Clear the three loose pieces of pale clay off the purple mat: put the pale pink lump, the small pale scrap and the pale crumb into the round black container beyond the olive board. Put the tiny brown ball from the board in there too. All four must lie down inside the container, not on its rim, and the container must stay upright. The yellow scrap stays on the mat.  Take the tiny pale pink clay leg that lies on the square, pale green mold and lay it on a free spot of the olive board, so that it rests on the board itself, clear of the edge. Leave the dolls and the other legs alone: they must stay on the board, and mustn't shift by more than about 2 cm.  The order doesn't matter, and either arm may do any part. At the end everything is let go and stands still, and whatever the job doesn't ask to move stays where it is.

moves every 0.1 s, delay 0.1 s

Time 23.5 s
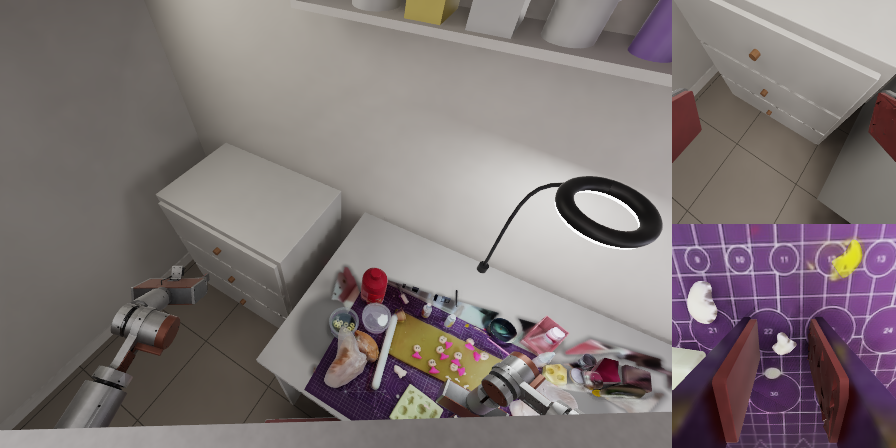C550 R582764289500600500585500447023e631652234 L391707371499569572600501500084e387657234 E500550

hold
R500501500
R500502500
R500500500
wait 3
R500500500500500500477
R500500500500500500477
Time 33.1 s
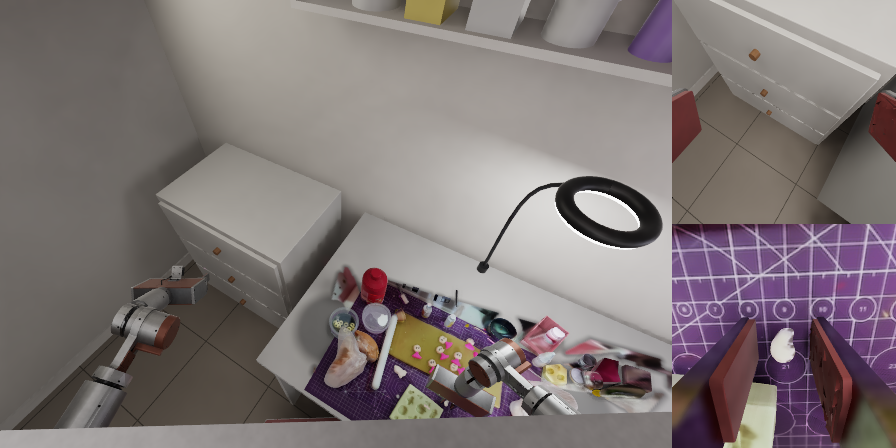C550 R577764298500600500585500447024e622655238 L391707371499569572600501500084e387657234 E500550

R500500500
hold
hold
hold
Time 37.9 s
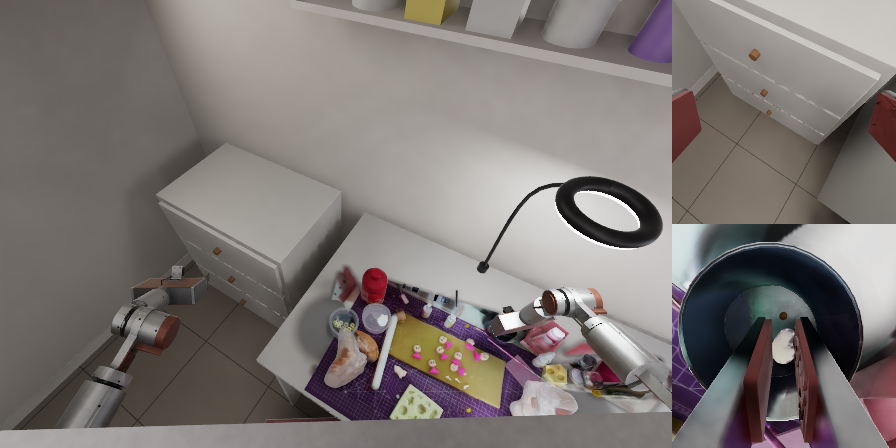C550 R634760348505599516598492517010e639643265 L391707371499569572600501500084e387657234 E500550

R500502501501500499513
R500500500500500500506
hold
hold
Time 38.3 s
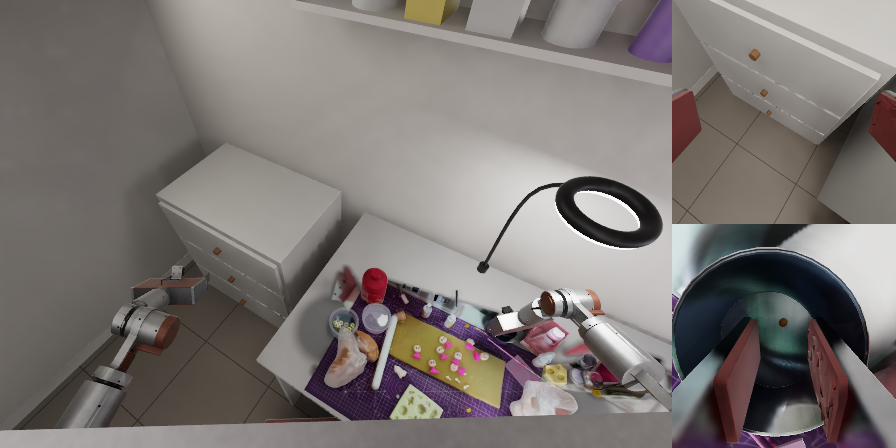C550 R634760349506598517598491517023e640643265 L391707371499569572600501500084e387657234 E500550

hold
R500481499
R500462499
R490457490498492500500
R477457481496484499500
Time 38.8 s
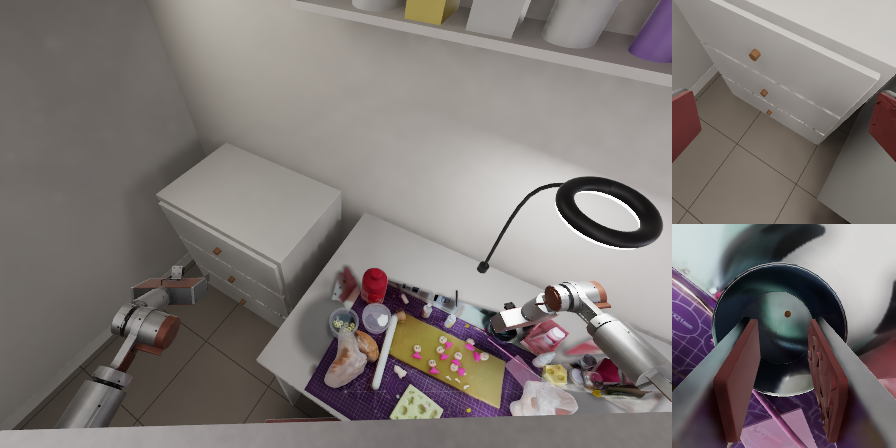C550 R631748347505599516597492522023e645641262 L391707371499569572600501500084e387657234 E500550

R469463474495481499500
R465468473495481500500
R463470471495482500500
R463470471496482500500
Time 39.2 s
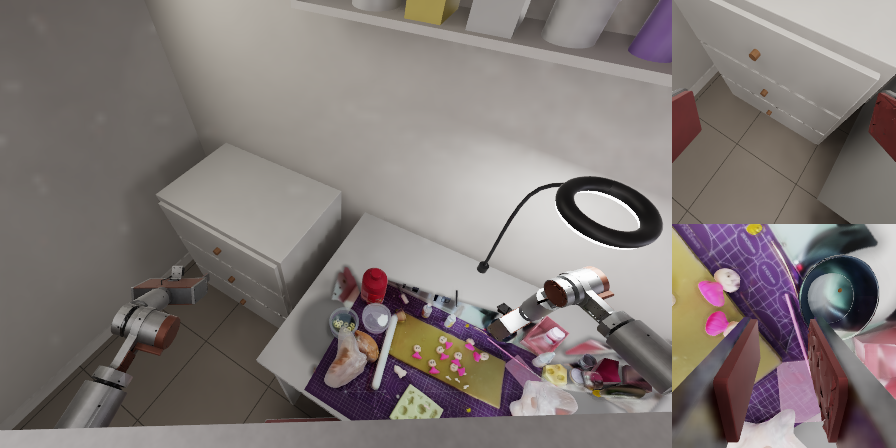C550 R616733336502599510587494548023e651638258 L391707371499569572600501500084e387657234 E500550

R479483484498489500500
R496496496
hold
hold
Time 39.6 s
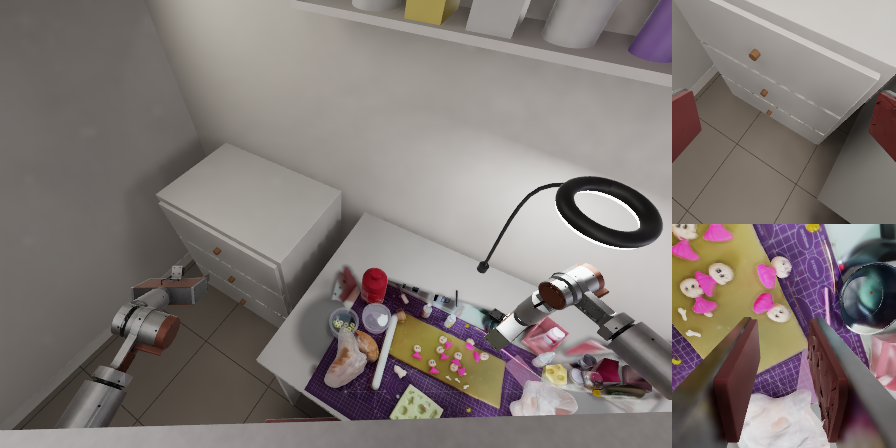C550 R611728332500600508582495557023e651639257 L391707371499569572600501500084e387657234 E500550

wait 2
R486512490499498499500e491507499
R452541465496491499500e470522493
R412566434494483499500e446536483
R388569414494479500500e432539474
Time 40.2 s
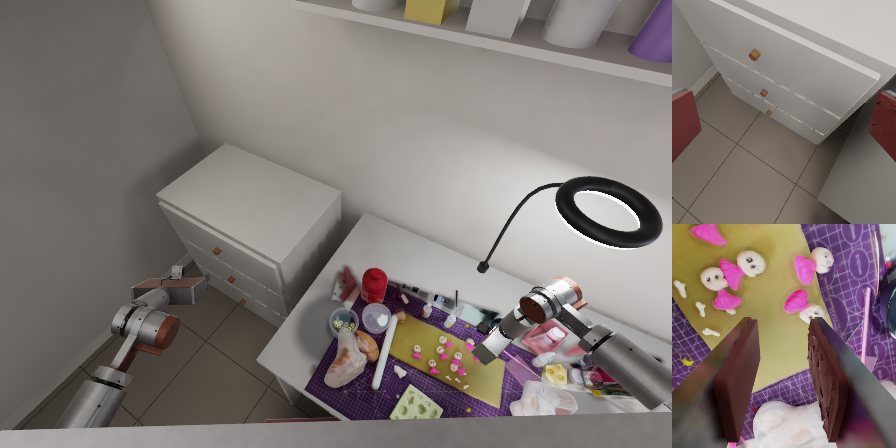C550 R593744318502600504574496567023e641645253 L391707371499569572600501500084e387657234 E500550

R390552415496480502500e434532471
R423529441498487502500e454519478
R468510475499495501500e480507491
R493501496
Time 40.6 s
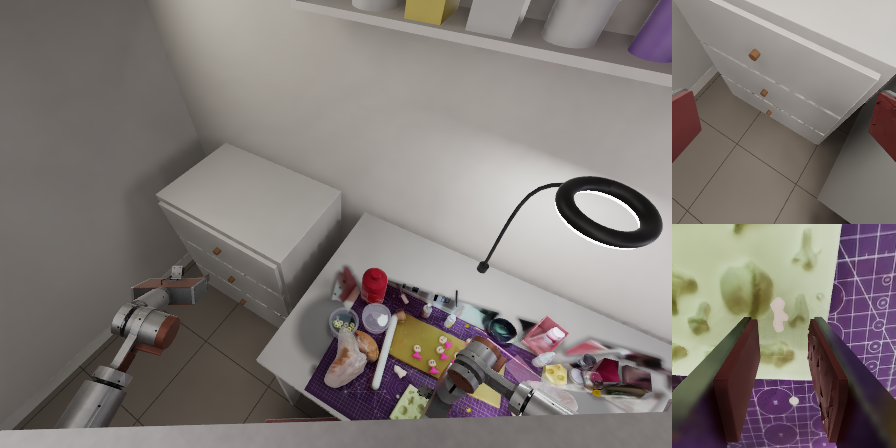C550 R561759292500600499559500581023e623654245 L391707371499569572600501500084e387657234 E500550

hold
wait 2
R500501501
R499501502
R499501502
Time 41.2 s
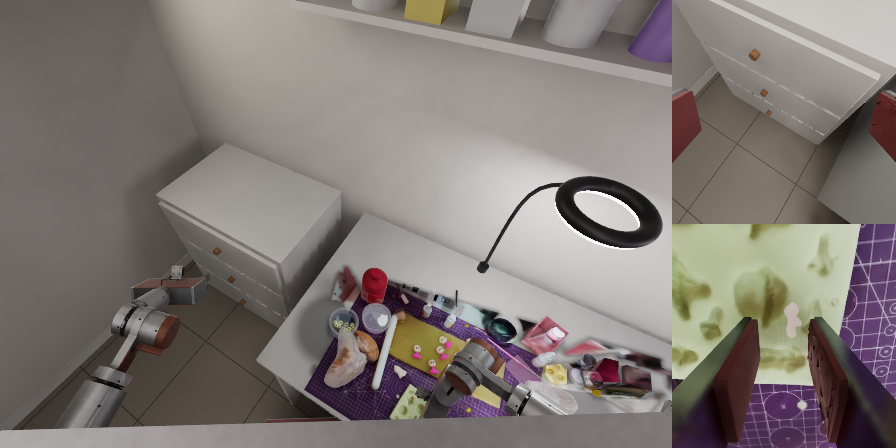C550 R562759292500600499559500580023e622655245 L391707371499569572600501500084e387657234 E500550

R500501502
R500501502
R499501502
R499501503
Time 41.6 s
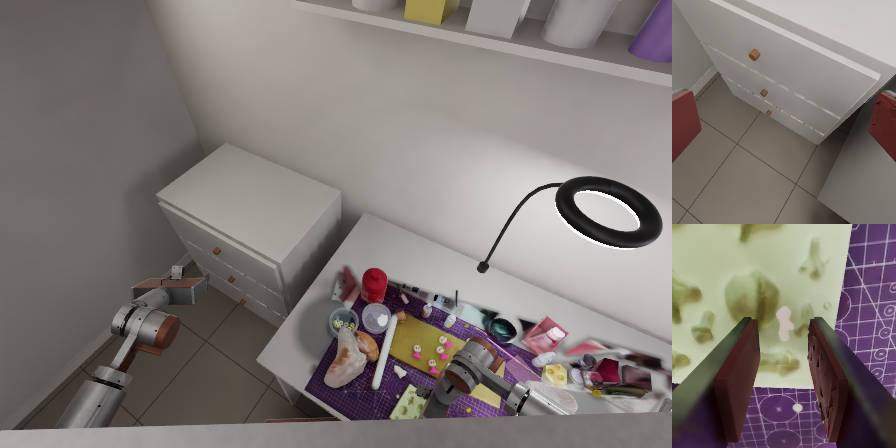C550 R562759293500600500560500580023e622655246 L391707371499569572600501500084e387657234 E500550

R500501503
R500501502
R499502501
R499502501
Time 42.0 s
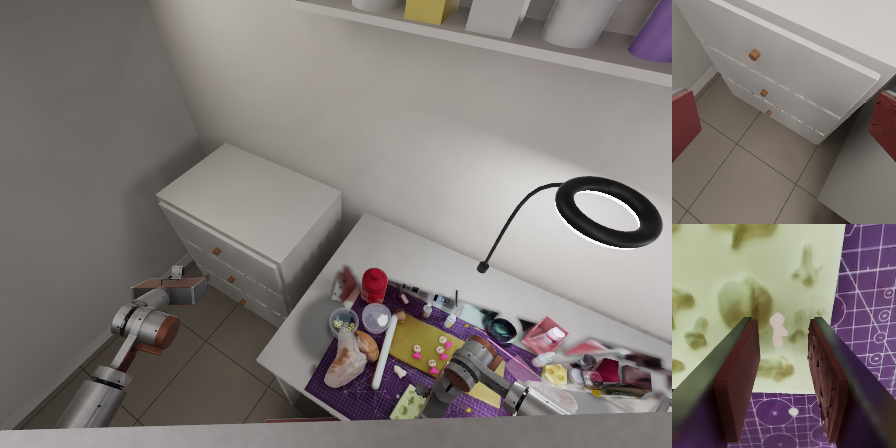C550 R562760294501600500560500580023e621655246 L391707371499569572600501500084e387657234 E500550

R500502500
R500502500
R500502500
hold
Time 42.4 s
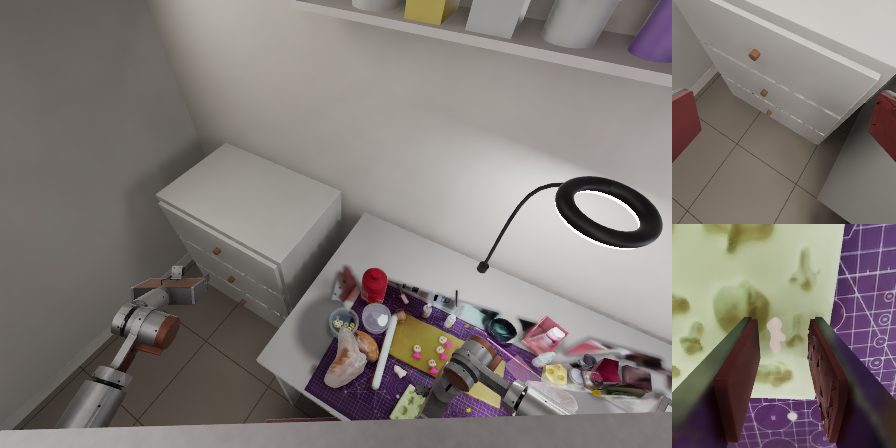C550 R562761294500600500560500580023e621655246 L391707371499569572600501500084e387657234 E500550

R500501500
R500502500
hold
R500501500
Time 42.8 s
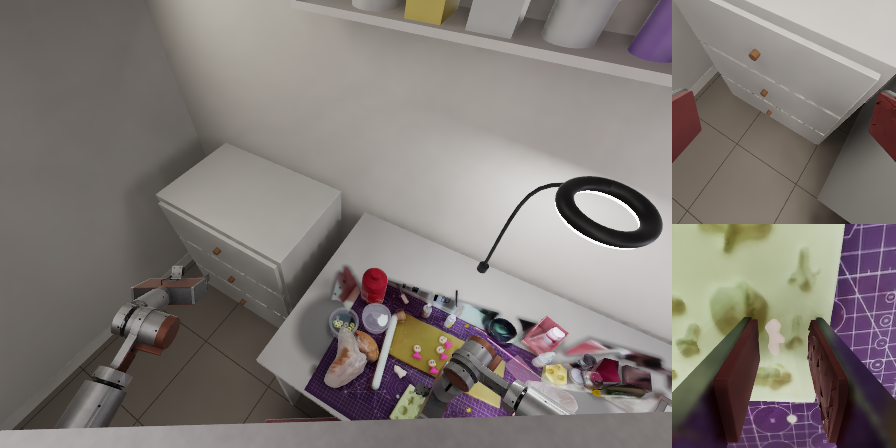C550 R562761294500600500560500580023e621655246 L391707371499569572600501500084e387657234 E500550

R500501500
R499502500
R500502500
R500500500
R500500500
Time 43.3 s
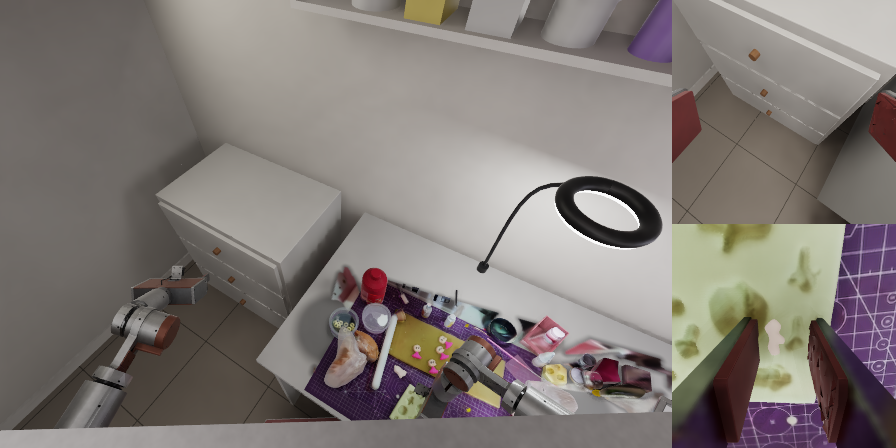C550 R562761294500600500560500580023e621655246 L391707371499569572600501500084e387657234 E500550

R501500500
hold
R500500500500500500478
R500500500500500500478
R500500500500500500494
R500500500500500500495
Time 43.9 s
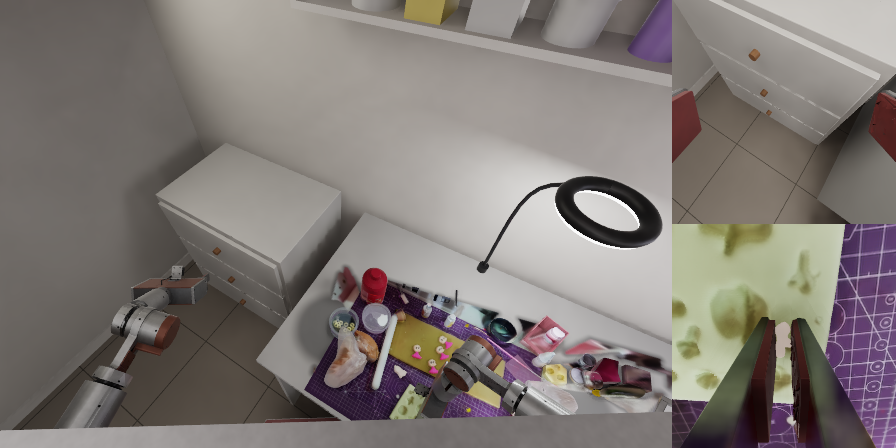C550 R562761294500600500560500580007e621655246 L391707371499569572600501500084e387657234 E500550

R500500500500500500495
R500489500
R500478500
R504467515500498500495
R507460530500497500495
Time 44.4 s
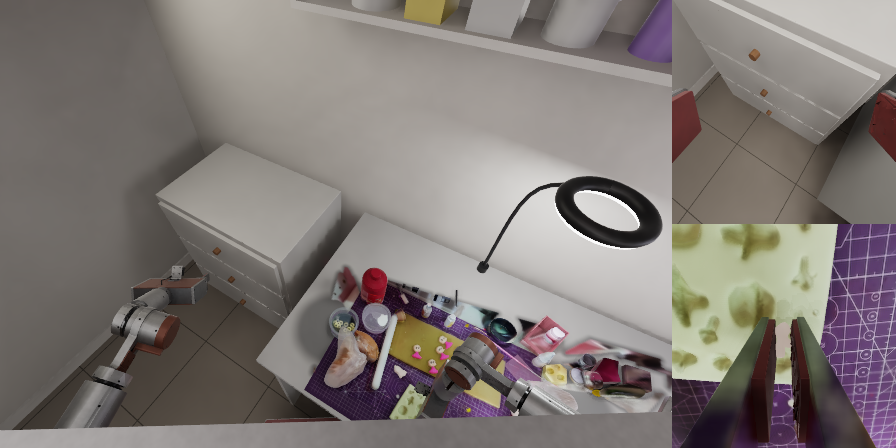C550 R562753295500600499558501581007e623654249 L391707371499569572600501500084e387657234 E500550

R510462542
R511467546
R506482529
R501495509
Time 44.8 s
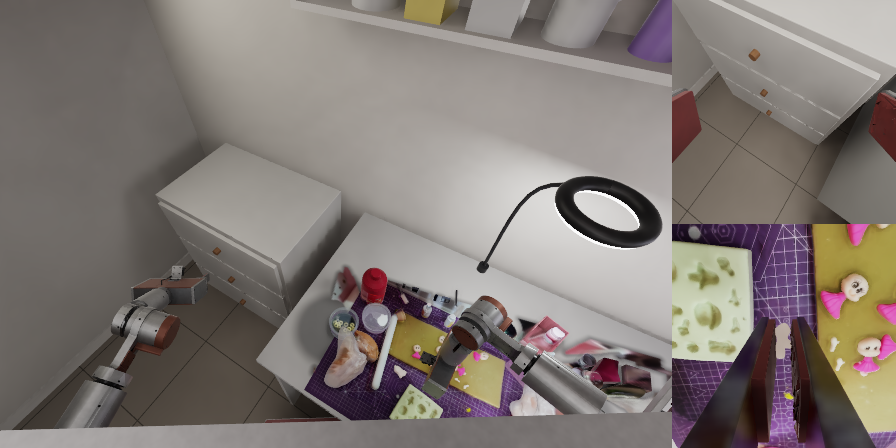C550 R565740313500600501558500582007e625652257 L391707371499569572600501501084e387657234 E500550

hold
hold
hold
R501502504e498500503
R502509515e493500509
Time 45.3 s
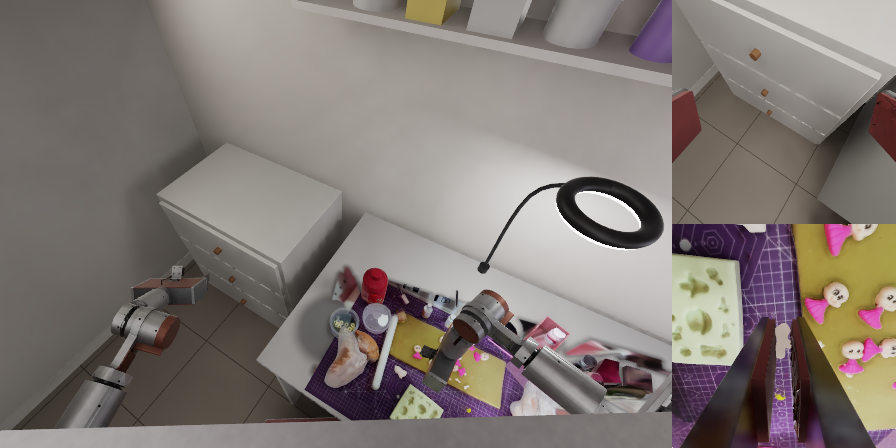C550 R566740312500600500558500582007e624651259 L391707371499569572600501500084e387657234 E500550

R503517528e486500516
R503522539e480499522
R505524543e477498525
R506524542e476496526
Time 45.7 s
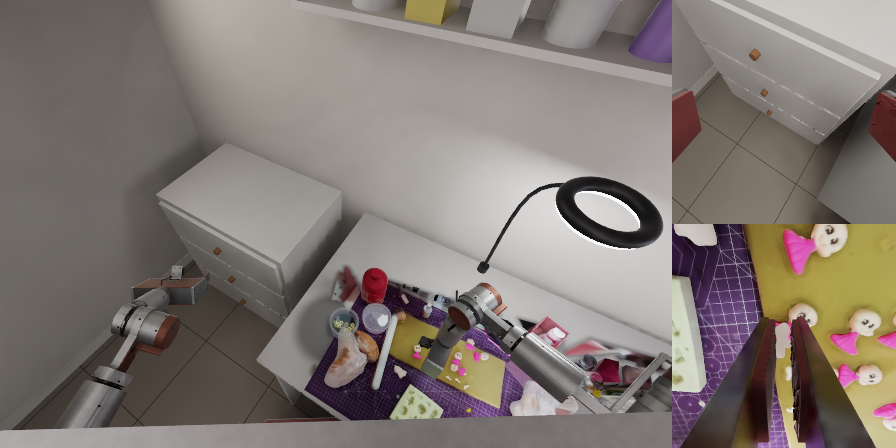C550 R568750326501600499557500582007e618651266 L391707371499569572600501500084e387657234 E500550

R507523538e476495525
R506519531e479495522
R505514523e483495517
R503508514e489497511
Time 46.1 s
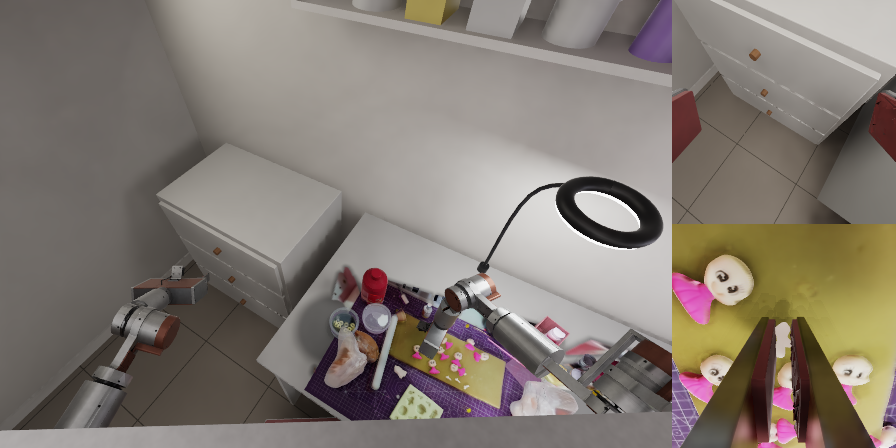C550 R571758339501600499557500582007e610649274 L391707371499569572600501500084e387657234 E500550

R500503506e496499505
hold
hold
hold
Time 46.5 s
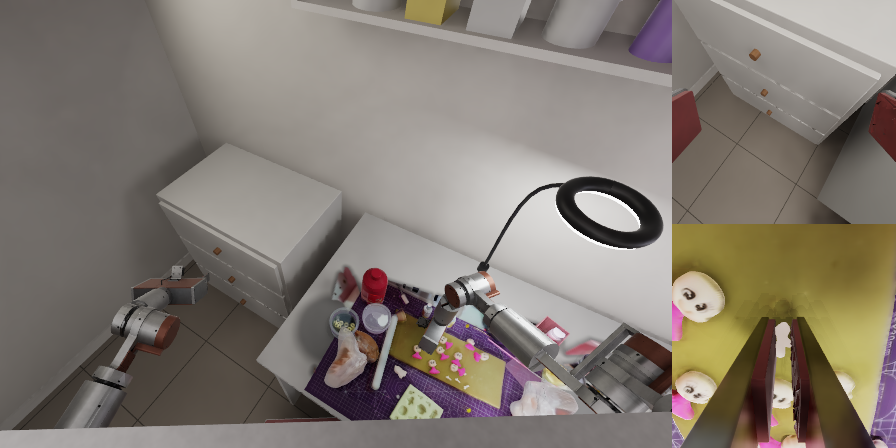C550 R571759341500600500558500582007e607649277 L391707371499569572600501500084e387657234 E500550

hold
R500505502
R500511504
R499508503
R499502502500499500514
R499500501500499500511
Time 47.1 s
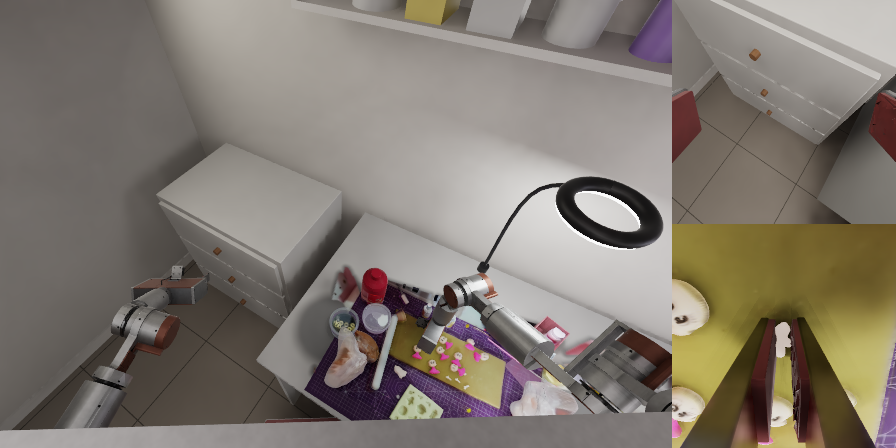C550 R571762342500600500557500582013e606648278 L391707371499569572600501500084e387657234 E500550

hold
hold
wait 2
R500489500
R500478500
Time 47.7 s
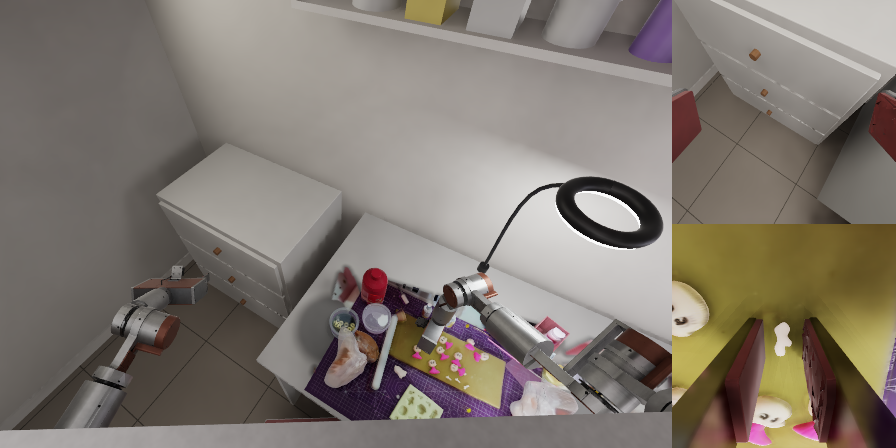C550 R570760342500600500557500582018e607648277 L391707371499569572600501500084e387657234 E500550

R490467489500497499520
R479460479500494499520
R471463472500496500507
R468469468
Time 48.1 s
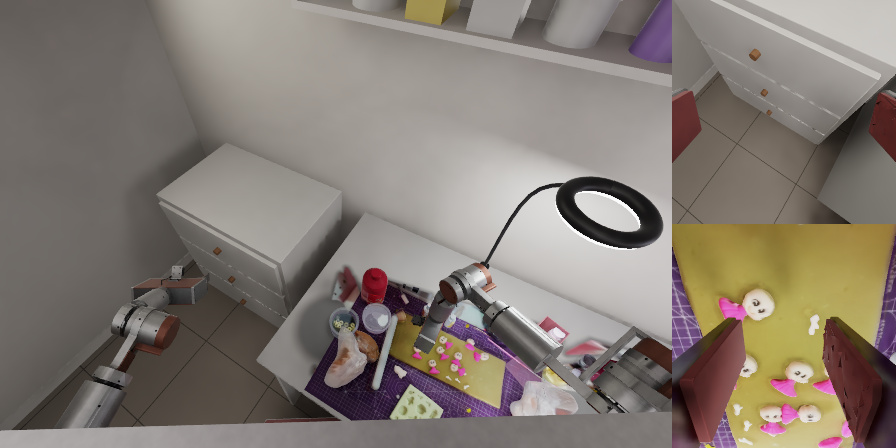C550 R562744335500600500553500585037e611649274 L391707371499569572600501500084e387657234 E500550

R480484480
R495496495
R501500500
hold
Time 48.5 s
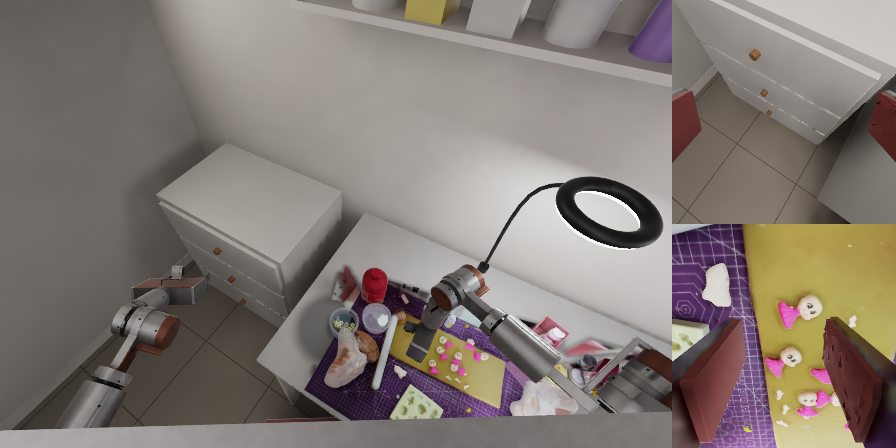C550 R557740330500600500553500585037e610651270 L391707371499569572600501500084e387657234 E500550

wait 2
R492513493e494502498
R475539477e481506492
R463556463e470509486
R469545467e475507488
R485519484e489503494
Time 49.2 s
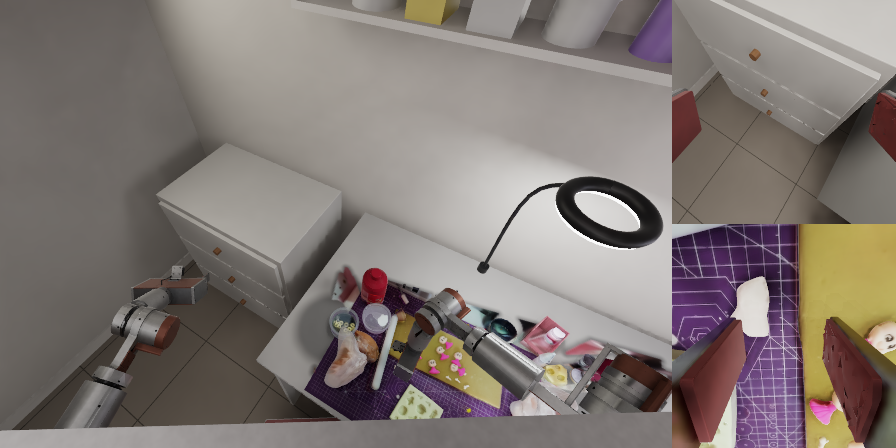C550 R546758318500600500553500585037e604653267 L391707371499569572600501500084e387657234 E500550

R496503497
hold
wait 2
R499504501
R498508503500499501500
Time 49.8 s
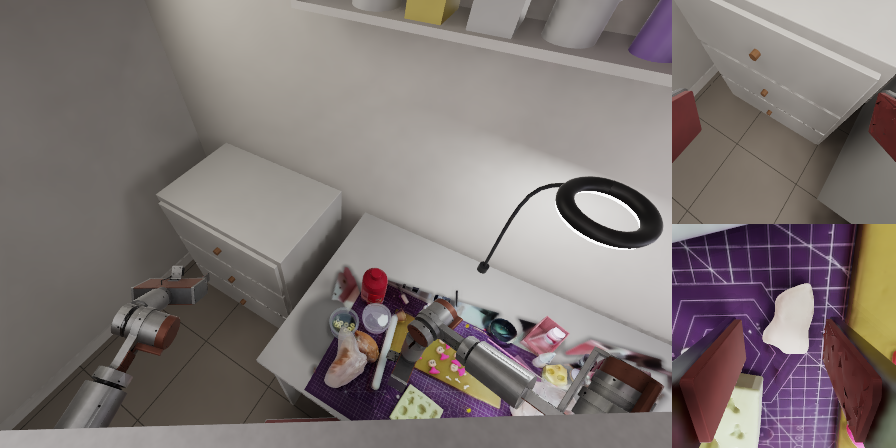C550 R546760317501600500553500585037e601654266 L391707371499569572600501500084e387657234 E500550

R499510502
R500510501
R500507500
R499504500
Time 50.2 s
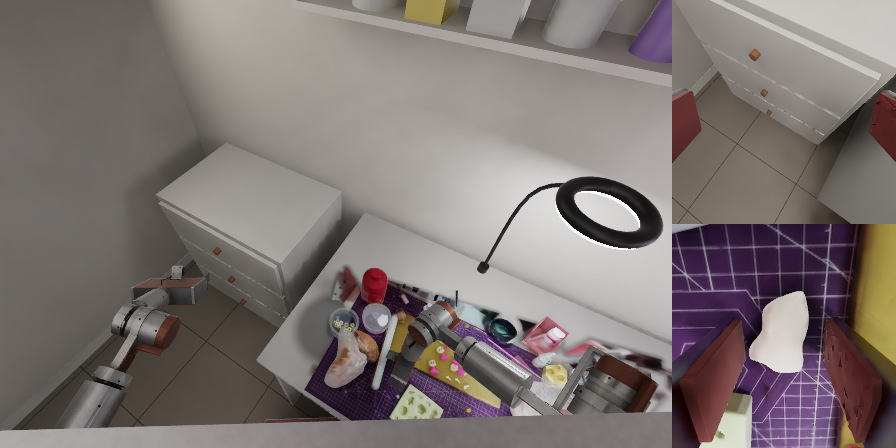C550 R546764318500600500553500585037e600653266 L391707371499569572600501500084e387657234 E500550

R499502500500500500463
R499500500500500500463
R500500500500500500481
R500500500500500500483
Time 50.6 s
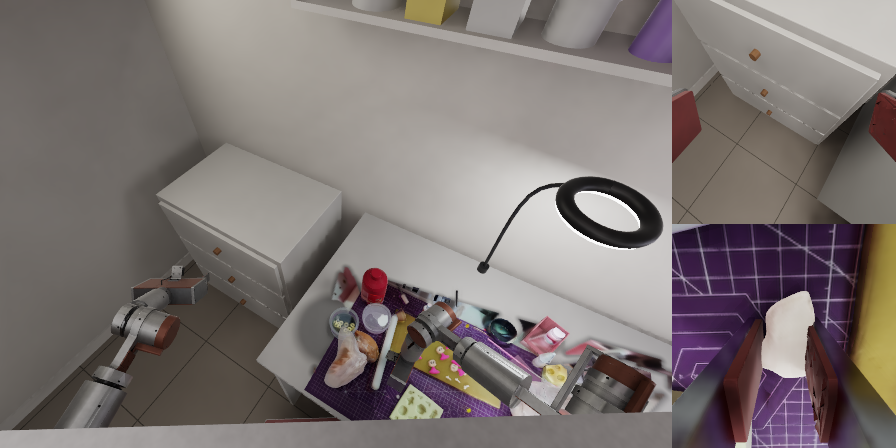C550 R546764318500600500553500585018e600653266 L391707371499569572600501500084e387657234 E500550

R500500500500500500483
R500500500500500500483
R500489500
R500478500
R516467505502508500490
R531460510505516499490
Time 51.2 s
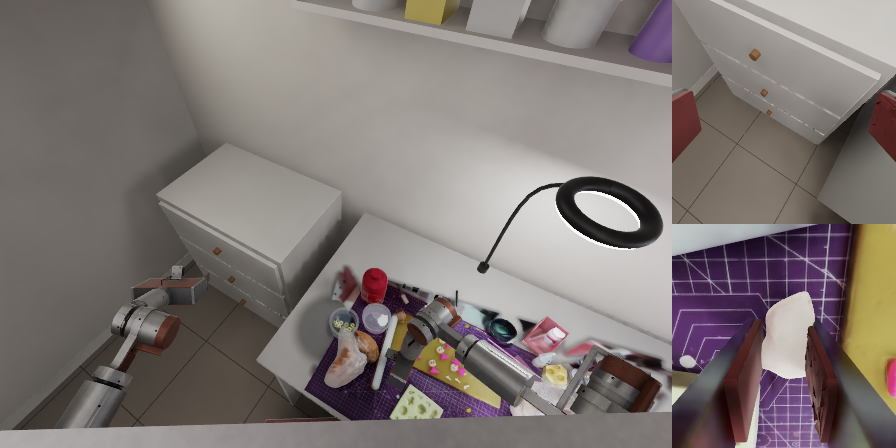C550 R546755319499600501556500583018e605653265 L391707371499569572600501501084e387657234 E500550

R543464513506518499490
R546469514506518499490
R548471514506518499490e530498483
R547470515506518499490
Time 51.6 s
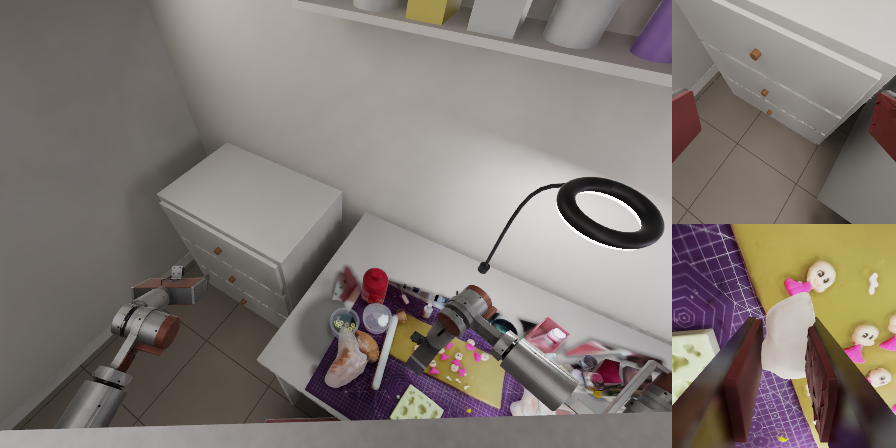C550 R564741326502599510576492564018e618653260 L391707371499569572600501500084e387657234 E500550

R528483508503510500490
R509496502
hold
hold
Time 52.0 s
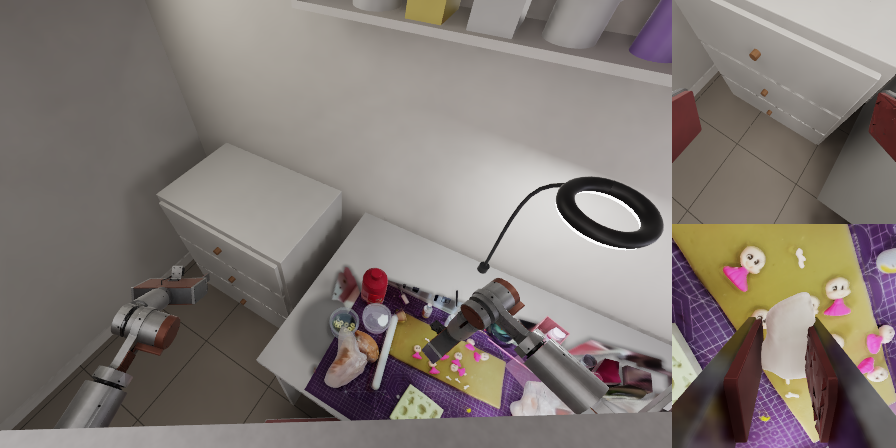C550 R572736328503599513582490556018e624652257 L391707371499569572600501500084e387657234 E500550

hold
R507504503e502499501
R526513512499501500490e508497503
R551523523e515494505
R573528531500504500490e521491507
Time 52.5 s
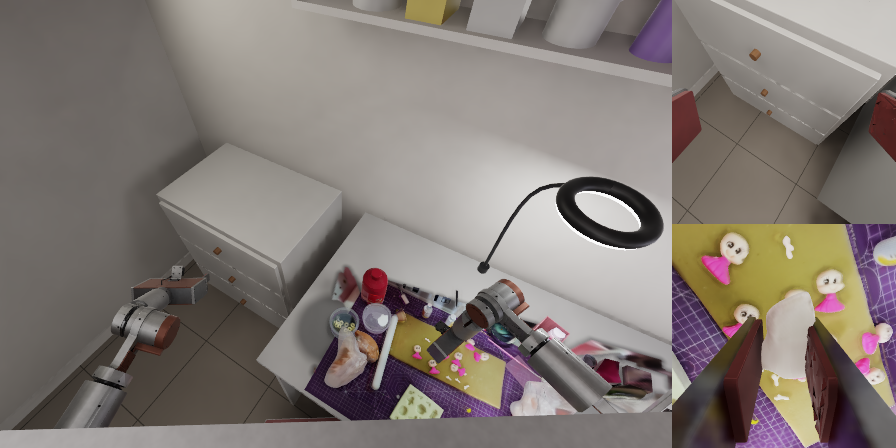C550 R582742332503599512582491557018e627650258 L391707371499569572600501500084e387657234 E500550

R588528532501506500490e524489507
R595523531502507500490e524488507
R592517526503507500490e523488506
R578511518504506499490e519490504
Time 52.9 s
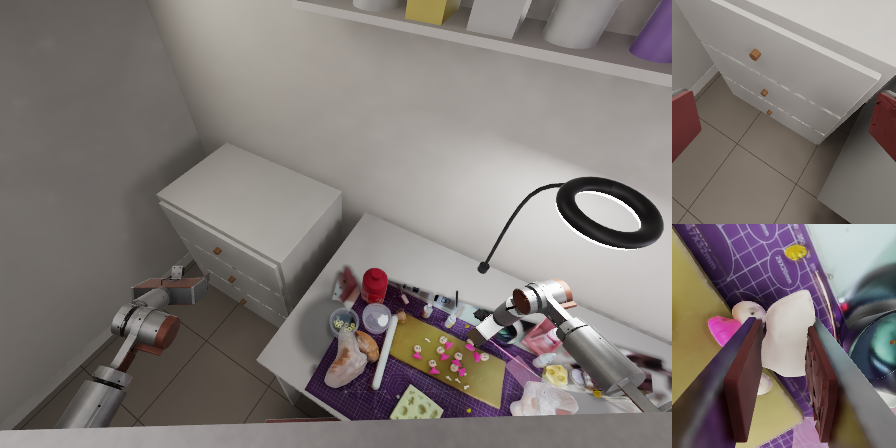C550 R620752345504599514586490550018e635646261 L391707371499569572600501500084e387657234 E500550

R550505510503505499490e512494501
R520501503e505497500
R503500501
hold
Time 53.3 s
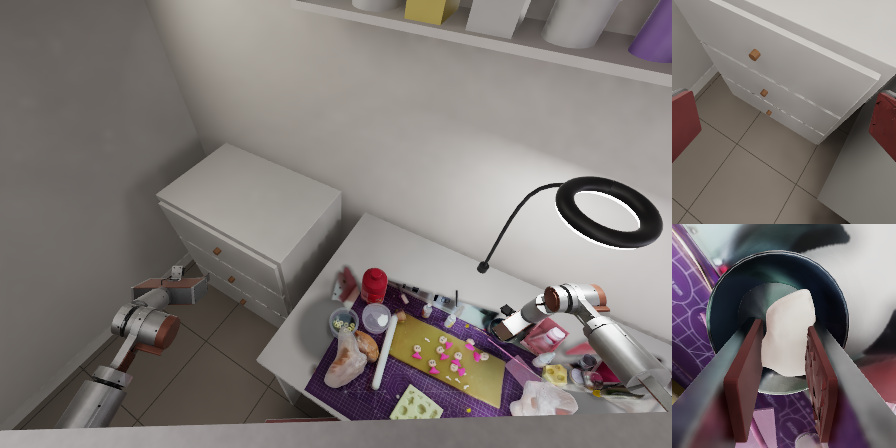C550 R633754348506599516588488546018e639644262 L391707371499569572600501500084e387657234 E500550

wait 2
R500506500
R500512500
R500514501
R500513501
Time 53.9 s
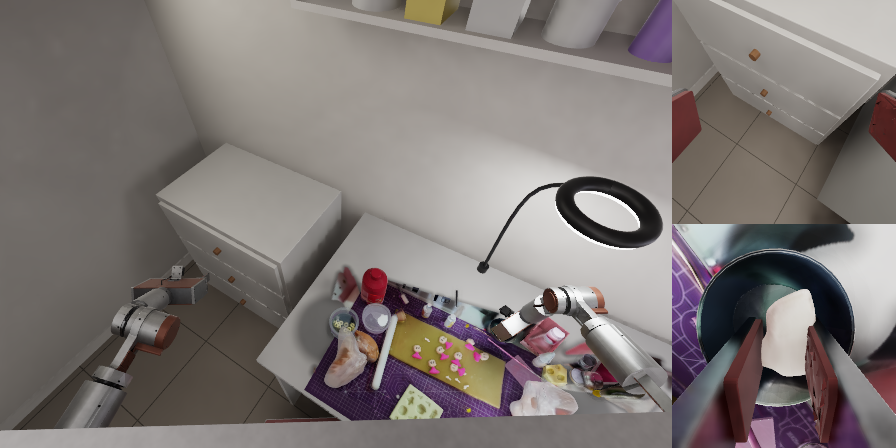C550 R633757348506599516588488545018e637645263 L391707371499569572600501500084e387657234 E500550

R499512501
R499507500500499500514
R499502500500499500514
R500500500500500500508
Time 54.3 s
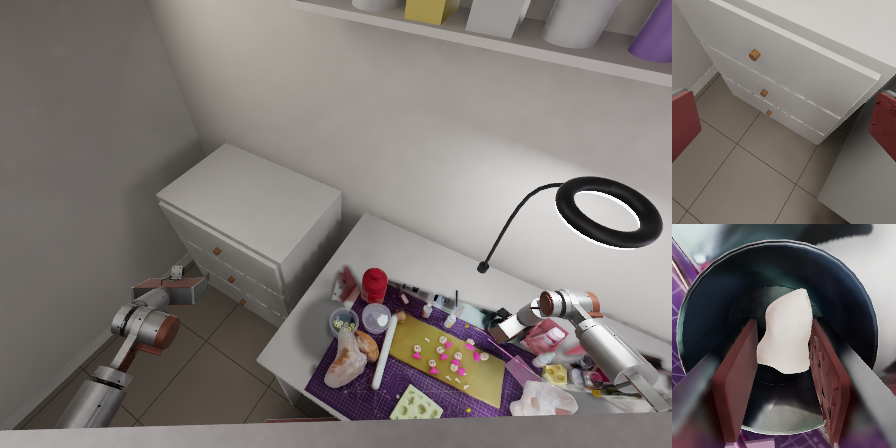C550 R633760348505599516588488546032e635645265 L391707371499569572600501500084e387657234 E500550

hold
hold
hold
R500480500
R500460500
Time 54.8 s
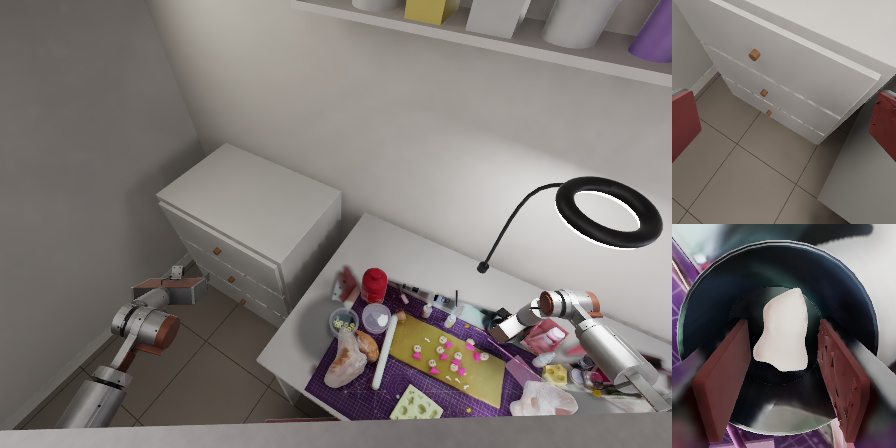C550 R631757348505599516588488546032e637645263 L391707371499569572600501500084e387657234 E500550

R500451494
R496449489
R492451482500499499525
R489453478500500499525
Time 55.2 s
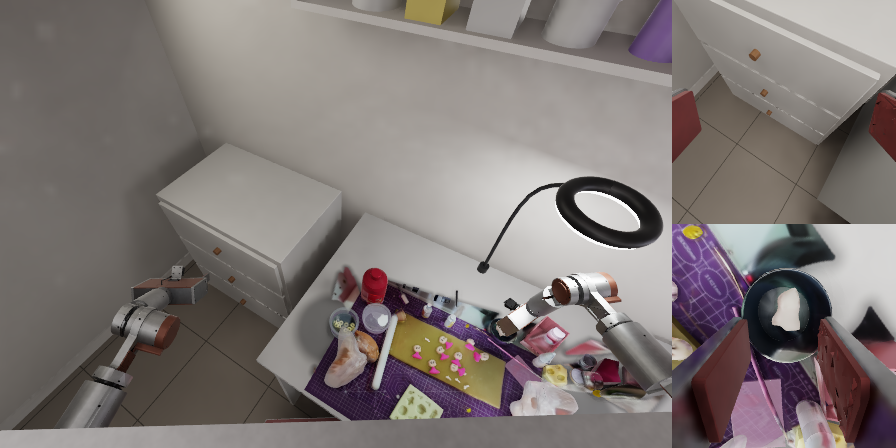C550 R629736345505598517588488547048e646642257 L391707371499569572600501500084e387657234 E500550

R494474485500500500509
R500493495
hold
hold
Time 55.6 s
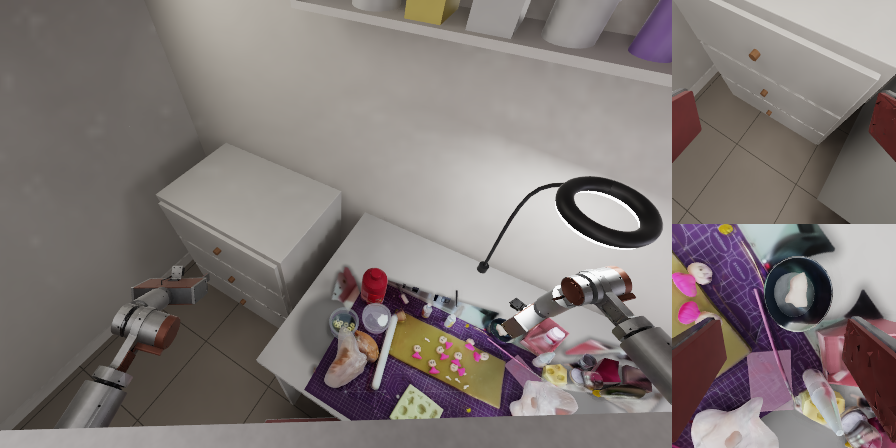C550 R628729341505598517588487546057e650640252 L391707371499569572600501500084e387657234 E500550

hold
hold
hold
hold
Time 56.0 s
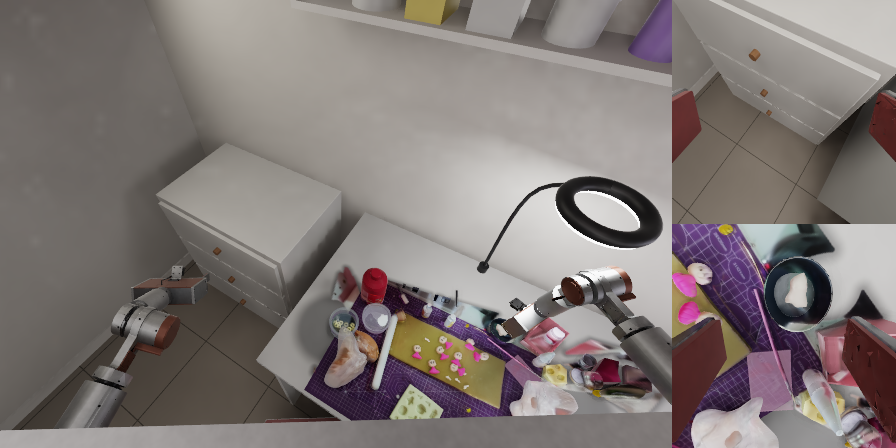C550 R628729341505598517588487546057e650640252 L391707371499569572600501500084e387657234 E500550

hold
hold
hold
hold
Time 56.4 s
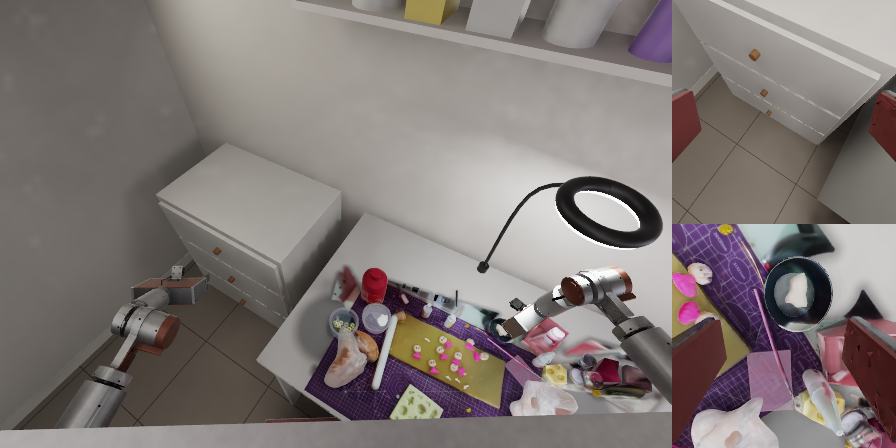C550 R628729341505598517588487546057e650640252 L391707371499569572600501500084e387657234 E500550

hold
hold
hold
hold
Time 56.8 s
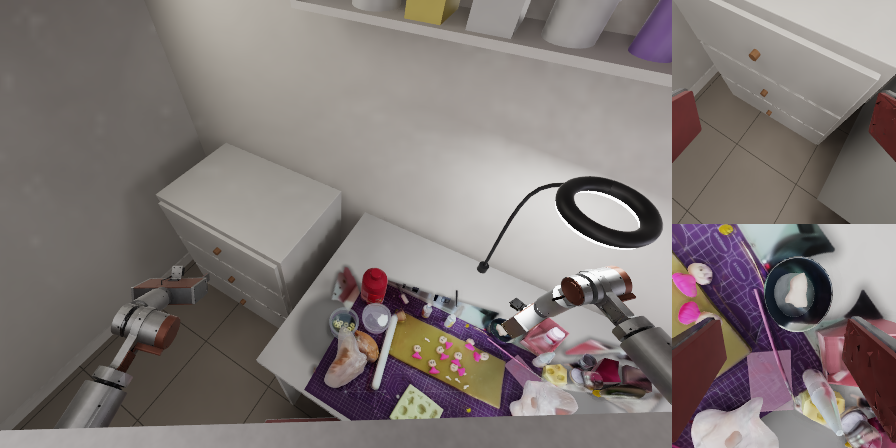C550 R628729341505598517588487546057e650640252 L391707371499569572600501500084e387657234 E500550

done
